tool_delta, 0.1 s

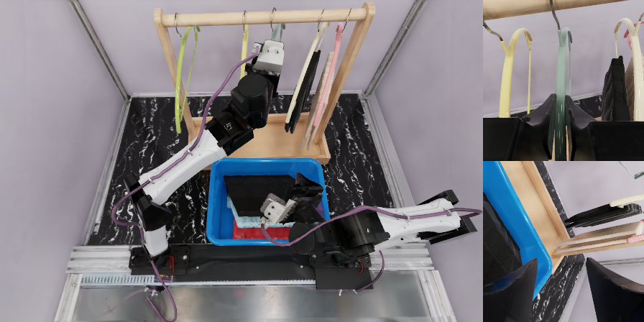R 129 631 292, -42 24 87, 38 -83 41, 55. L 62 473 557, 20 -12 97, 98 6 -20, 12. Camera 957, -1 87 50, 100 1 0

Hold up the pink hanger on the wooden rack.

R509531510492499515499 L500500500500500501488
